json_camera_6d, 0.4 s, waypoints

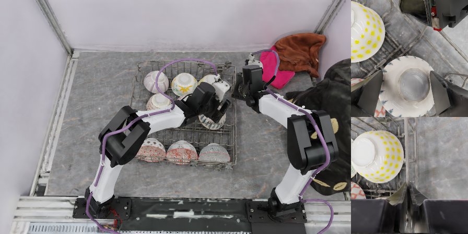R 245 -109 1062, -7 -35 93, 96 21 15, 5. L 164 -41 1039, 64 -22 74, 66 64 -39, 73. Camera 978, -2 -48 -88
{"right": {"position": [0.245, -0.109, 1.062], "rotation": [0.253, -0.912, -0.324, 0.965, 0.212, 0.155], "gripper": 0.005}, "left": {"position": [0.164, -0.041, 1.039], "rotation": [0.387, -0.736, -0.555, 0.661, 0.641, -0.389], "gripper": 0.073}}

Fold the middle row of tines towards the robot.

{"right": {"position": [0.245, -0.114, 1.062], "rotation": [0.251, -0.905, -0.343, 0.965, 0.206, 0.162], "gripper": 0.000}, "left": {"position": [0.153, -0.055, 1.002], "rotation": [0.412, -0.733, -0.541, 0.660, 0.650, -0.378], "gripper": 0.074}}
